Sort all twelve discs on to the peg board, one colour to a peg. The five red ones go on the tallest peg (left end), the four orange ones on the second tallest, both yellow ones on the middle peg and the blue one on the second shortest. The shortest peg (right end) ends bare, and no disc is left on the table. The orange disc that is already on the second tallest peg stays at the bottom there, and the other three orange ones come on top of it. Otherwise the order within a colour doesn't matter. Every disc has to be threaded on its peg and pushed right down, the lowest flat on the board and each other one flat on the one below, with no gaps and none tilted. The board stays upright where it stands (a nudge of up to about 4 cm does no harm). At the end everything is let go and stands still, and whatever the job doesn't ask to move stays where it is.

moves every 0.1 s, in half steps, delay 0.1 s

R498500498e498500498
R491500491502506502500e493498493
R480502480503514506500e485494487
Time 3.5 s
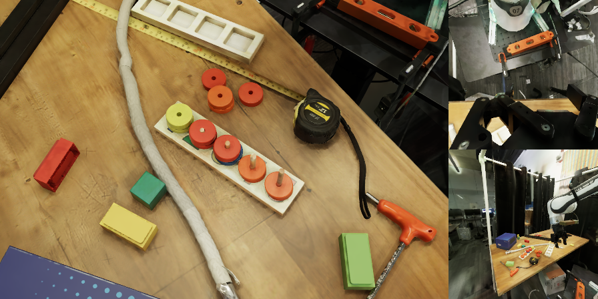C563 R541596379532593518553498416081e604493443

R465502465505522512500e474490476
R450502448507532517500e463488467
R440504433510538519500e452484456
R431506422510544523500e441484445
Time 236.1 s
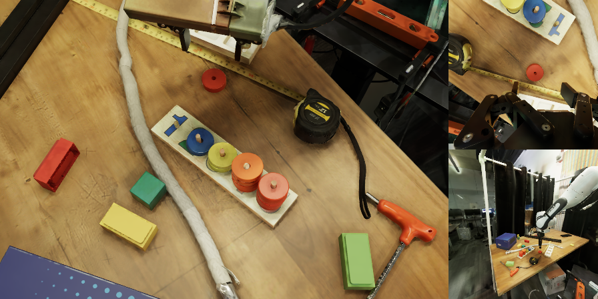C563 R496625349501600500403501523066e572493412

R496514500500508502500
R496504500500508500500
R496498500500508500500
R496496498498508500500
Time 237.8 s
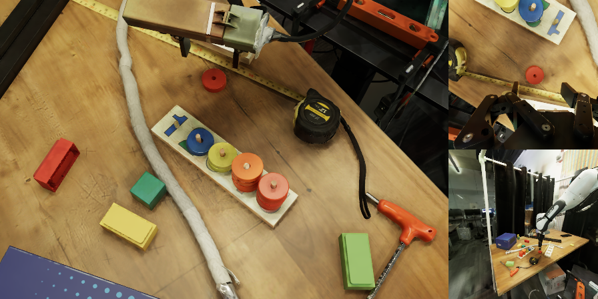C563 R496627349500600500404501526064e570493410

R503520490502498500492
R501534492
R496548496
R496560498
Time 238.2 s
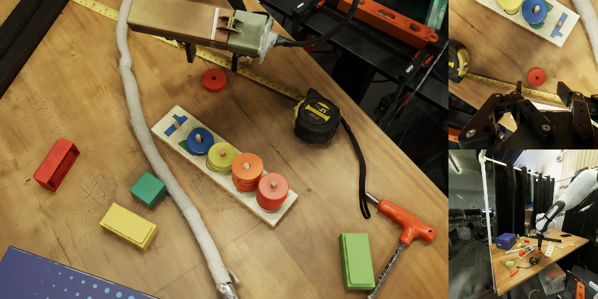C563 R496629348500600500403500526056e570494408

R498560498
R500556498
R502542498
R502528498
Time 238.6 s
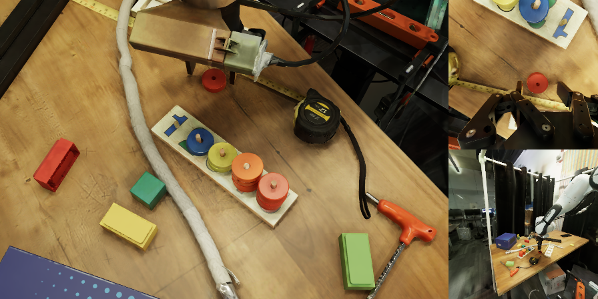C563 R496636348500600501404500527056e567496405

R502518498
R502512498
R502510498
R502510498
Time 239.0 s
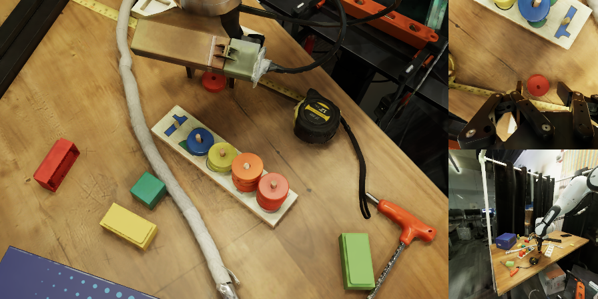C563 R496637348500600501404500527056e566496403

R502508498
R500506500
hold
R498500504
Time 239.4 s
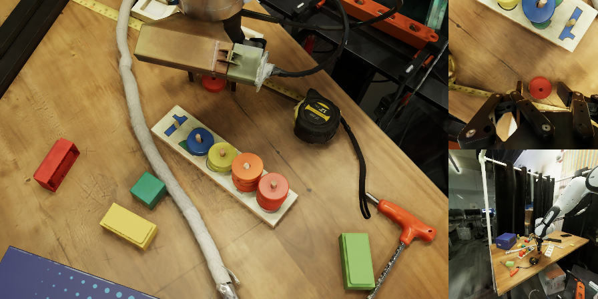C563 R496638347500600501403500526056e566496403

R498498504
hold
hold
hold
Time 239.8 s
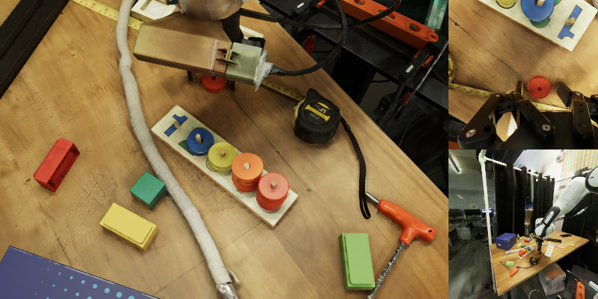C563 R496638348500600501403500526056e566497403

hold
hold
R500498500498502500469
R500498500498502500469
R500498500500500500472
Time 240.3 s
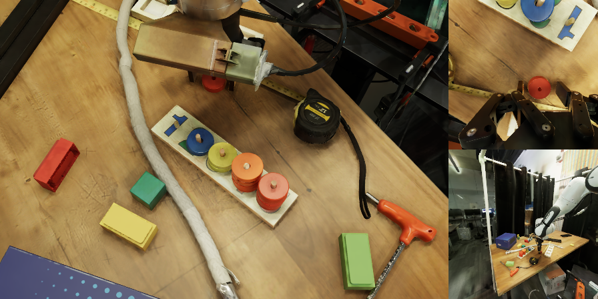C563 R496638347500600500403500526043e566497403

R502498500500500500482
R502498500500500500489
R502498500500500500489
R502498500500500500489
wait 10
R502488502
R500476502
R500444502
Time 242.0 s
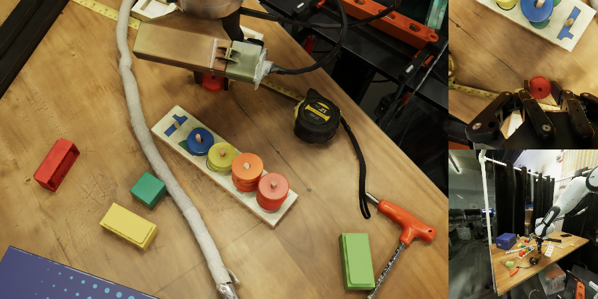C563 R496637347500600499403500526035e567496404

R502416504
R506394497502494500490
R507384487504488500490
R518404459504468500490
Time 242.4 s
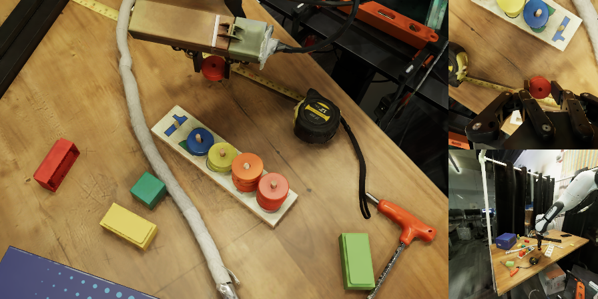C563 R496625346500600498403501523035e571493409

R530430432504452500490
R543464401506432501490
R546488382506418501490
R547502372508410501490
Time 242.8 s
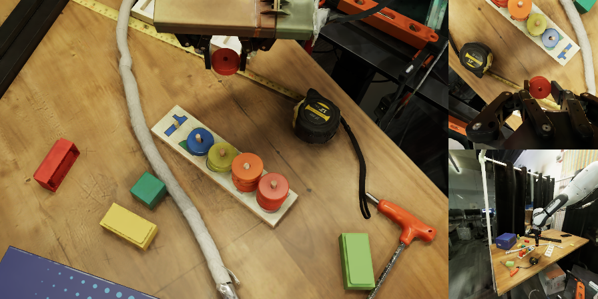C563 R503615334499600497400499495035e575492412

R542510367508408501490
R538514365508408499490
R536516363508408499490
R529516376508418499490
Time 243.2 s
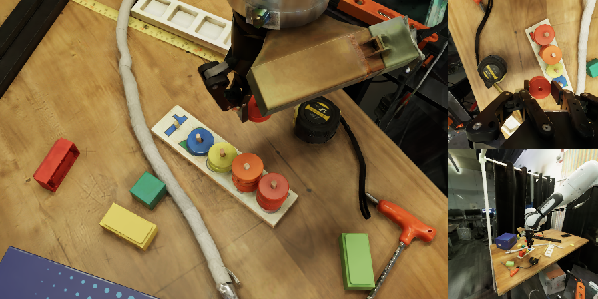C563 R512614315499600497414498450035e574494405

R526516388508428499490
R513516419506450499490
R505516444506466499490
R497524470506482499490
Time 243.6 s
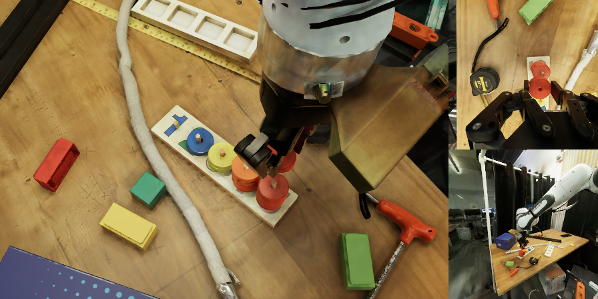C563 R516615302499600497432497426035e572497397

R493532483506490499490
R493540487506494499490
R493546487506496499490
R493538485
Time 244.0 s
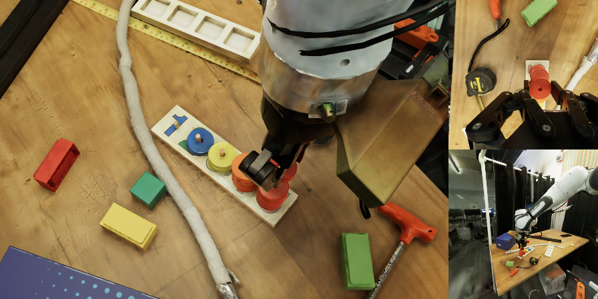C563 R517618302500600499435499424035e571498395

R491530483
R492520481
R492516481
R491514483
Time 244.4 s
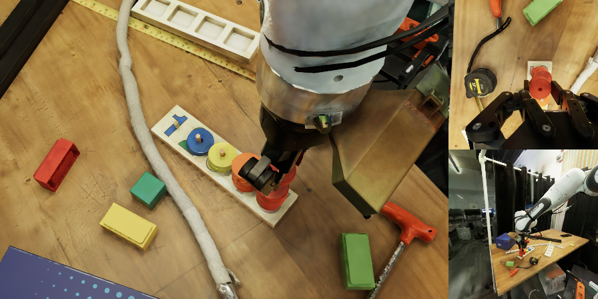C563 R517620302501600500435500424035e570499393

R491514485
R493512489
R495508494
R496502498
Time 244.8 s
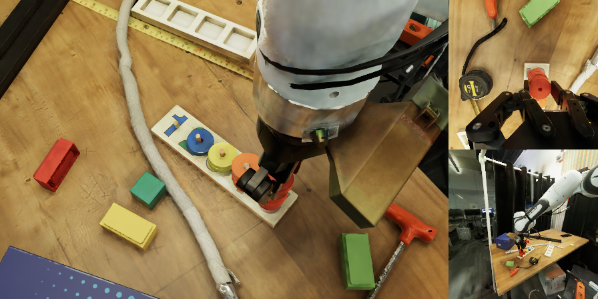C563 R516622300501600500436501423035e569500392

R498498502
R498496504
R497496506
R499496506
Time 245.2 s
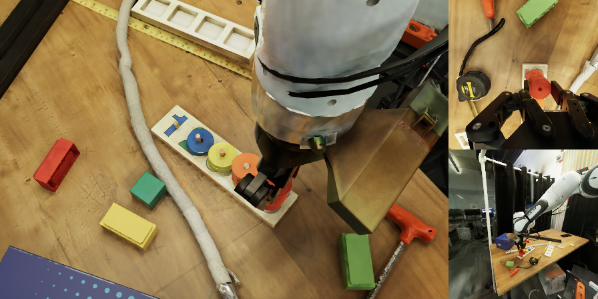C563 R516622299500600500436500423035e569500391

R501496506
R502496504
R504496504
R504496504
R504496504
R502496504
R501498506
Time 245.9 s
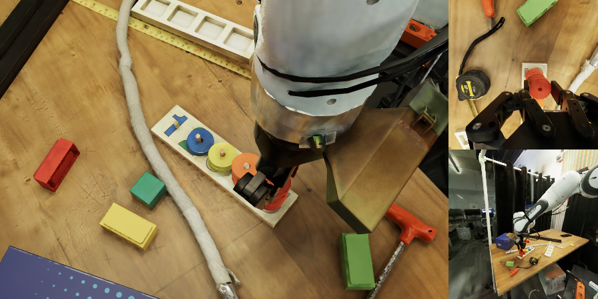C563 R515621299500600500436500423035e569500391

R503500506
R503500506
R504502504
hold
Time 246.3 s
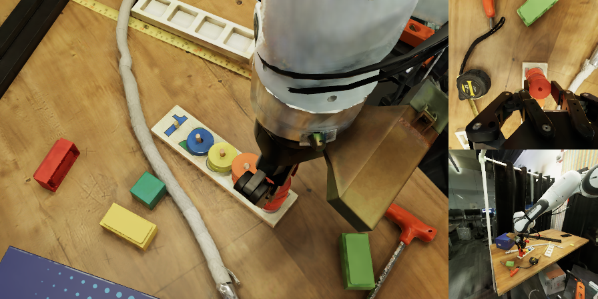C563 R515621300500600500436500423035e569500391

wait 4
R500502498
R498504498
R498506498
R498506498
R498506498
R498506498
R498506498
R498506496
R498506496
R496506496
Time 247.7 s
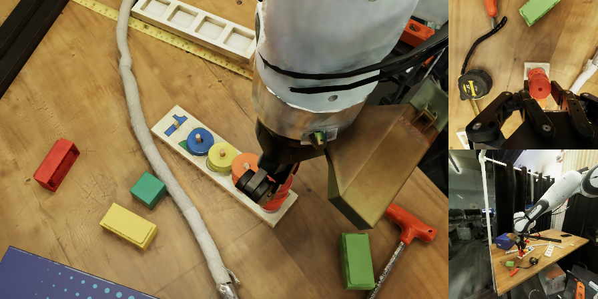C563 R516622300500600501436501423035e569500391

R496506496
R496506496
R498506496
R498504498
R498502498
hold
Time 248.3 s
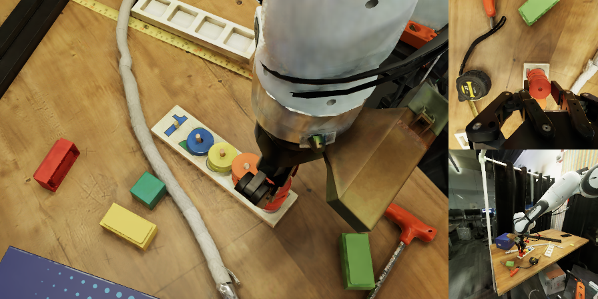C563 R516623300500600500436500423035e569500391

R498500498
hold
hold
R498502498
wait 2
R500502498
R500502500
R500504500
R500504500
R500508500
R502514502
R502512502
